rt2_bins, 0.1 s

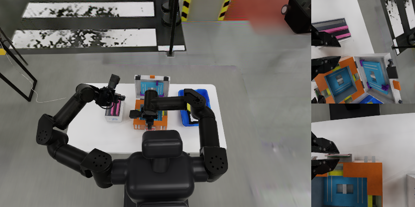R 366 31 116, 0 0 -100, 100 -7 0, 13. L 500 214 309, 51 -22 -83, -41 -91 -1, 22. Camera -129 30 1339, 49 -3 -87, -3 -100 2

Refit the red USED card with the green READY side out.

0 129 128 124 128 128 128 226 128 128 128 128 128 128 200
